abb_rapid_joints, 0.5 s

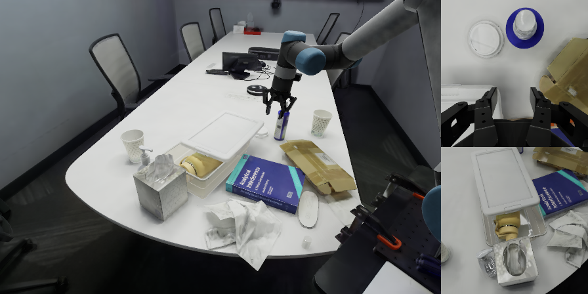R joints -206 -51 91 -133 -86 47, 674 -157 165, 6 4 -100, -95 -30 -7, 45. Camera 143 571 602, 63 -53 -57, -63 -78 2
MoveAbsJ [-205.6,-50.9,91.4,-132.8,-86.3,46.7], vmax, fine, tool0;
g_MoveTo 44.9;

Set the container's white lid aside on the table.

MoveAbsJ [-197.3,-56.6,102.7,-143.6,-82.3,53.3], vmax, fine, tool0;
g_MoveTo 39.6;
